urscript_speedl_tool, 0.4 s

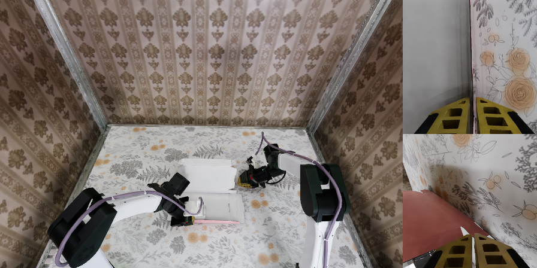R 167 809 452, -76 65 -1, 65 76 -5, 0. L -38 829 304, 49 87 -5, -4 -4 -100, 1. Camera 856, 0 74 67, 100 0 0

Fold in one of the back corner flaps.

speedl(in_tool([-0.005, -0.005, 0.030, -0.01, 0.00, -0.01]), a=5) # right
rq_move(255) # right
speedl(in_tool([0.000, 0.000, 0.000, 0.00, 0.00, 0.00]), a=5) # left
rq_move(255) # left
